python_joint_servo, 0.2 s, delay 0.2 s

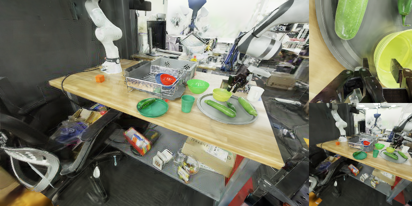R joints -23 49 -6 -89 26 132 -30, 625 -276 64, 7 27 -96, 30 92 27, 40. Camera 180 528 443, 75 -39 -54, -45 -89 2
arm.servo_j([-0.409, 0.852, -0.101, -1.555, 0.461, 2.297, -0.519])
arm.gripper.move(0.040)

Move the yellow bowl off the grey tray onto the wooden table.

arm.servo_j([-0.410, 0.921, -0.084, -1.514, 0.470, 2.339, -0.526])
arm.gripper.move(0.037)
